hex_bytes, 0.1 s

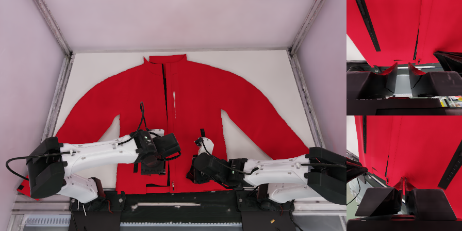R 40 921 264, -55 72 41, 83 47 29, 0. L -90 874 262, 1 98 20, 100 -1 -3, 28. Camera 954, -2 87 49, 100 3 0

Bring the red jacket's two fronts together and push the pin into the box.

8008008008097F0807FFF7FB7FF80F800800800A94
